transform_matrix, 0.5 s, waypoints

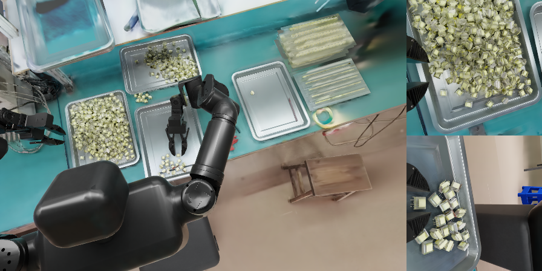R 231 -196 22, -80 24 -55, 29 96 0, 27. L 400 232 154, -7 -25 -97, -96 28 0, 26. Camera -22 -232 1062, 27 -9 -96, -30 -95 0
right matrix: -0.526 0.291 -0.799 0.231 0.163 0.957 0.241 -0.196 0.835 -0.004 -0.551 0.022; gripper: 0.027
left matrix: -0.274 -0.959 -0.071 0.400 -0.927 0.284 -0.247 0.232 0.257 -0.002 -0.966 0.154; gripper: 0.026

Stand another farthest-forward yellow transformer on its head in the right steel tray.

right matrix: -0.528 0.282 -0.801 0.232 0.158 0.960 0.233 -0.195 0.834 -0.003 -0.551 0.019; gripper: 0.000
left matrix: -0.274 -0.959 -0.070 0.400 -0.927 0.283 -0.247 0.231 0.257 -0.003 -0.966 0.154; gripper: 0.027
